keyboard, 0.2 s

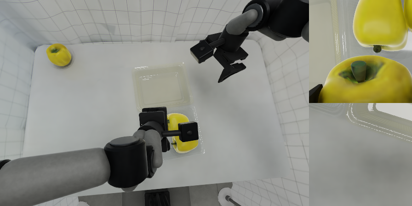R 209 438 217, -7 95 -31, -43 25 87, 89. L 50 476 47, 32 89 31, 11 29 -95, 71. Camera 621, 6 97 23, 100 -6 0

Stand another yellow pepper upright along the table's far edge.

L> r1 x5
